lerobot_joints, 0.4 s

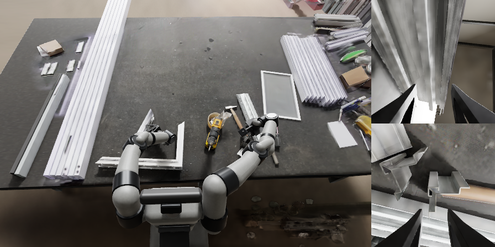R joints -58 44 -50 -29 -32 -52 -59, 460 -470 80, 0 0 -100, 89 45 0, 29. L joints -68 -1 -109 -55 -75 -40 -87, 533 168 60, 66 72 -21, 10 19 98, 41. Camera -131 -32 1194, 52 -3 -85, -4 -100 1
{"right_j1.pos": -58.3, "right_j2.pos": 43.7, "right_j3.pos": -49.6, "right_j4.pos": -28.8, "right_j5.pos": -32.5, "right_j6.pos": -52.0, "right_j7.pos": -59.1, "right_grip.pos": 33, "left_j1.pos": -67.6, "left_j2.pos": -0.6, "left_j3.pos": -109.1, "left_j4.pos": -55.0, "left_j5.pos": -74.9, "left_j6.pos": -39.7, "left_j7.pos": -86.9, "left_grip.pos": 45}

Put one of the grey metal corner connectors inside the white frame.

{"right_j1.pos": -58.3, "right_j2.pos": 43.7, "right_j3.pos": -49.6, "right_j4.pos": -28.8, "right_j5.pos": -32.5, "right_j6.pos": -52.0, "right_j7.pos": -59.0, "right_grip.pos": 33, "left_j1.pos": -84.5, "left_j2.pos": 2.3, "left_j3.pos": -112.8, "left_j4.pos": -71.9, "left_j5.pos": -59.3, "left_j6.pos": -37.2, "left_j7.pos": -91.1, "left_grip.pos": 47}
